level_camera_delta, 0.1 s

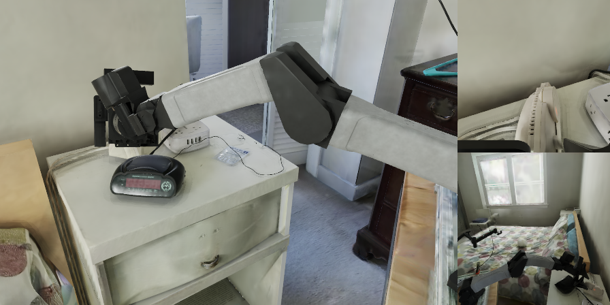R -231 373 725, -36 36 86, 93 16 32, 74. Camera 617, 0 49 87, 100 0 0

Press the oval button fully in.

R503501503500501498495
